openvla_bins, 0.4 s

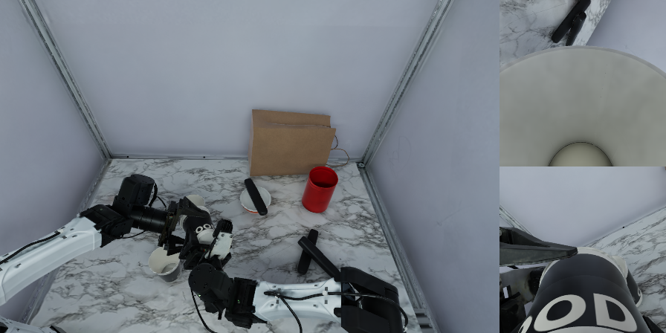R -127 178 695, -32 -62 72, 77 28 58, 71. L -137 169 691, 91 29 28, 36 -91 -21, 93. Camera 853, 2 -68 -73

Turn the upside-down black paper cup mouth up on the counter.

128 128 128 128 128 127 190 128 128 128 128 129 128 255
